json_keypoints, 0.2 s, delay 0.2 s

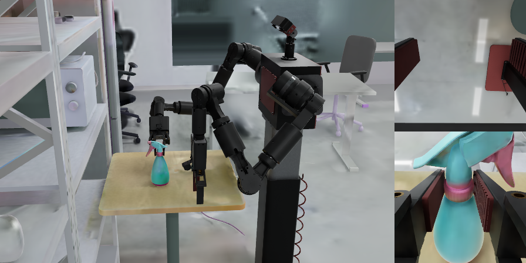R 497 -10 152, 3 92 -40, 100 -3 0, 29. L 375 473 179, 1 2 -100, 2 -100 -2, 85. Camera 519 1774 898, -10 -93 -34, -99 11 0
{"right": {"points": [493.4, -119.9, 200.5, 472.1, -9.4, 152.2, 521.2, -10.8, 152.3]}, "left": {"points": [373.6, 471.0, 298.7, 376.5, 420.5, 177.7, 373.9, 525.9, 179.6]}}

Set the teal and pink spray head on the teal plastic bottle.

{"right": {"points": [492.8, -120.9, 199.0, 464.8, -9.9, 150.7, 529.0, -12.3, 150.7]}, "left": {"points": [372.3, 472.4, 298.0, 375.0, 422.1, 177.0, 372.4, 527.4, 179.0]}}
